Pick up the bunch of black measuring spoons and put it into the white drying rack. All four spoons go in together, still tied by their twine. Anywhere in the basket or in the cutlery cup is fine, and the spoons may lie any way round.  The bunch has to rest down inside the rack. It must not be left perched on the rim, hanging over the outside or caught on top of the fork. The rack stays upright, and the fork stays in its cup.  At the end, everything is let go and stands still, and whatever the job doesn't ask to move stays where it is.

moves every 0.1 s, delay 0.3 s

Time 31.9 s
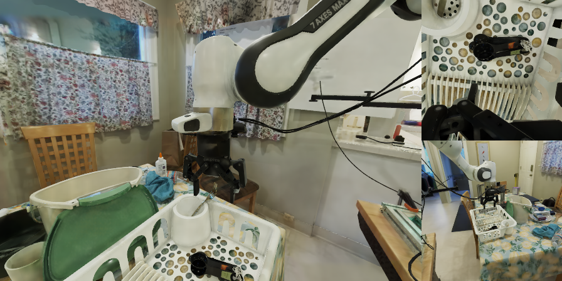C515 R504564340505600496594494465089e607442337

done
